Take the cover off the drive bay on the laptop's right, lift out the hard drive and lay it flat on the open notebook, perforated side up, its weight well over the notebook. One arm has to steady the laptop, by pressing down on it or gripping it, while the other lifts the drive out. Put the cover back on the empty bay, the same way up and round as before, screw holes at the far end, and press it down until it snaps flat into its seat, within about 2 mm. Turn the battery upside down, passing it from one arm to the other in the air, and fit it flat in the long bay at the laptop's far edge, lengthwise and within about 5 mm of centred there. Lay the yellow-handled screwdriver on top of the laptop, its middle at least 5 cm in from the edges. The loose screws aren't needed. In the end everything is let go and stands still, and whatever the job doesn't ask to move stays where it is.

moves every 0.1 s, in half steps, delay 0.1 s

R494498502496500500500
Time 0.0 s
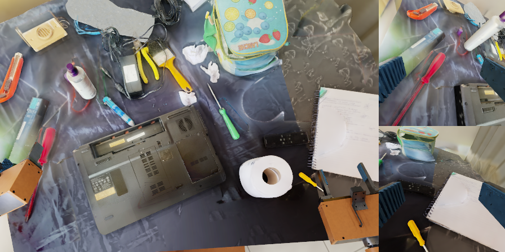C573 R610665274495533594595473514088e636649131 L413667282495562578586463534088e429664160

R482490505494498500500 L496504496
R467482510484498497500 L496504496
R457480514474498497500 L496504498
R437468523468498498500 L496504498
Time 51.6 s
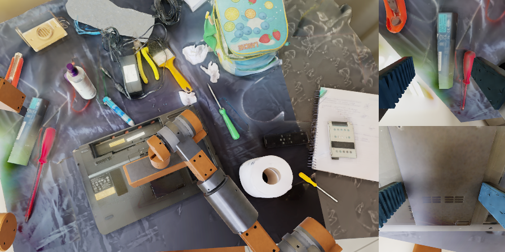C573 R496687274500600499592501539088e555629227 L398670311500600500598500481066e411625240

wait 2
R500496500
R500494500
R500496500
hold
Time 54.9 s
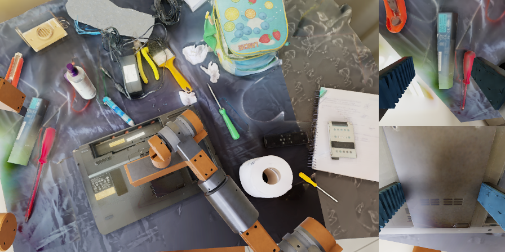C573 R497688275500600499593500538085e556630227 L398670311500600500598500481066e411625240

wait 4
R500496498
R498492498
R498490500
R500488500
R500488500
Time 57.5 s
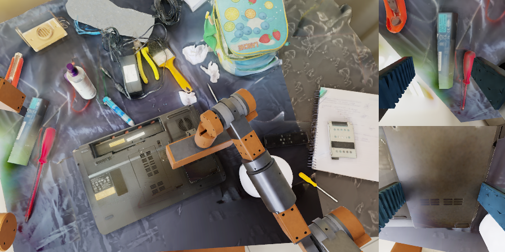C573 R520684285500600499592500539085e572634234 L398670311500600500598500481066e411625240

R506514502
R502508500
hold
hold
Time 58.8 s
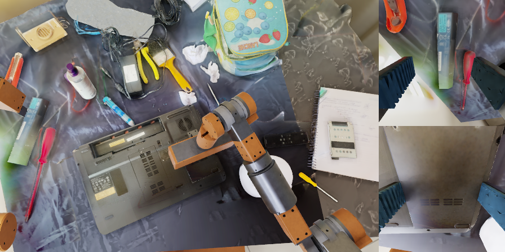C573 R521688285501600500592500538085e573636233 L398670311500600500598500481066e411625240

R500504500
R500500500
hold
R502500500
R502498498
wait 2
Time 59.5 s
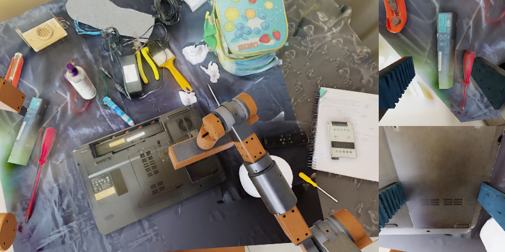C573 R521688285500600500592500538085e573636233 L398670311500600500598500481066e411625240

hold
R500500500500500500504
hold
hold
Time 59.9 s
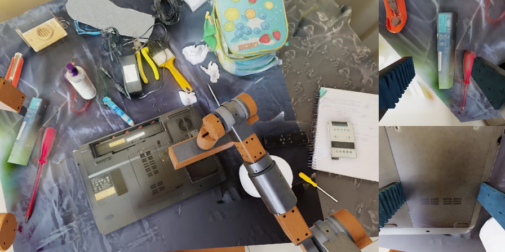C573 R521688285501600500592500539087e573636233 L398670311500600500598500481066e411625240

hold
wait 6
R500492500
R500484502
R498480504
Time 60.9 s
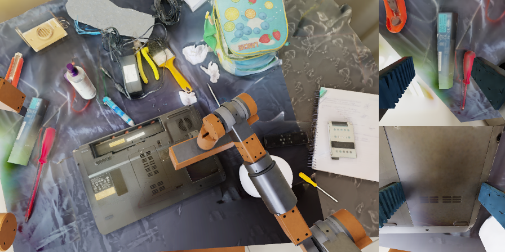C573 R521687285501600499592499539088e573636233 L398670311500600500598500481066e411625240

R498480502
R498488502
hold
hold
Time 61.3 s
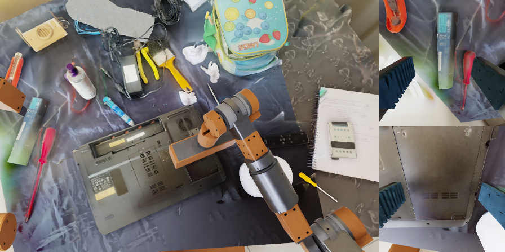C573 R521684286501600500592499539088e573635234 L398670311500600500598500481066e411625240

hold
hold
R500502500500500500462
R500504500500500500462
R500506498500500500473
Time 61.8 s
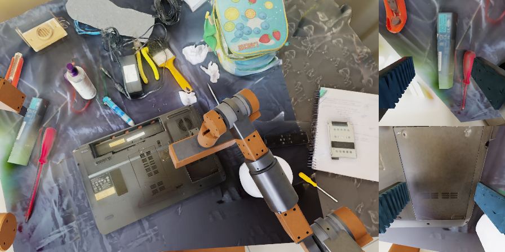C573 R521684286501600500592499539065e573635234 L398670311500600500598500481066e411625240

R500508498500500500485
R500508498500500500495
R502508500
R502508500
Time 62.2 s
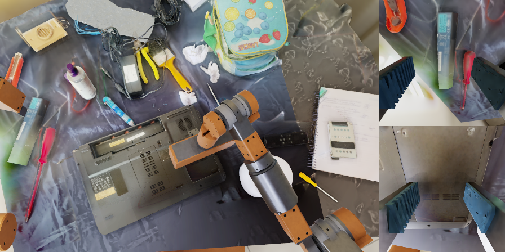C573 R521686285500600500592500539051e573635233 L398670311500600500598500481066e411625240

R500506498
R500506498
R500506500
R500506500
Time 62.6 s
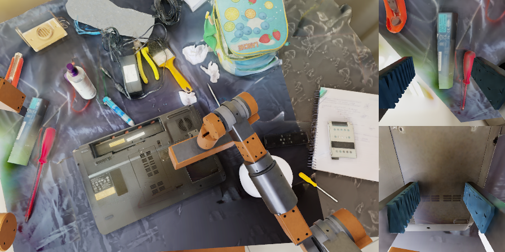C573 R521687285500600500592500539051e573636233 L398670311500600500598500481066e411625240

R500508500
R500508500
R502506500
R500506500
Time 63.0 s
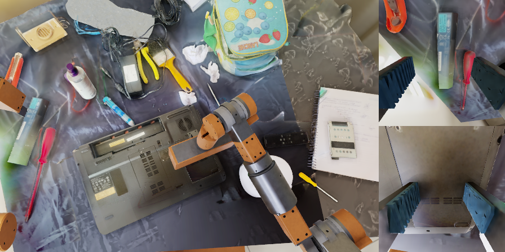C573 R521688285500600500592500539051e573636233 L398670311500600500598500481066e411625240

R500508500
R500500500
R500500500
R502502500
R502498498
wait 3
